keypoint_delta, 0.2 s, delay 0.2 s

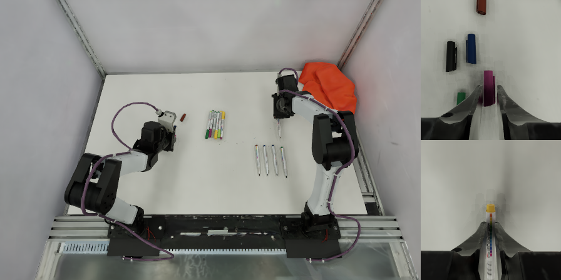R 262 909 626, 3 85 52, 100 -1 -3, 10. L -190 907 521, 29 56 78, 94 0 -34, 13. Camera 949, -3 87 49, 100 3 0

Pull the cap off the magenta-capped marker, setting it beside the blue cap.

R506516499505501497486502498 L495516495489499503512499495
